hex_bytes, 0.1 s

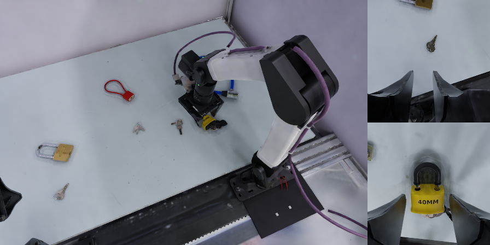R 65 673 421, -8 99 11, 77 -1 64, 59. L -396 517 123, -4 71 70, 100 0 6, 25. Camera 700, -1 86 51, 100 1 0

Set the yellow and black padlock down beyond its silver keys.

7FF8047FC8008008004F9800800800800800800B3B
